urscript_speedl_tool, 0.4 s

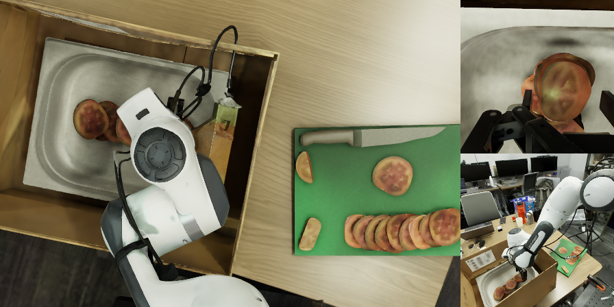R -176 1180 -113, -9 100 -2, -18 -4 -98, 70. Camera 1256, -6 99 -12, 100 6 0

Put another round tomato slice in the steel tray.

speedl(in_tool([-0.006, 0.013, -0.245, 0.00, 0.02, 0.35]), a=5)
rq_move(39)
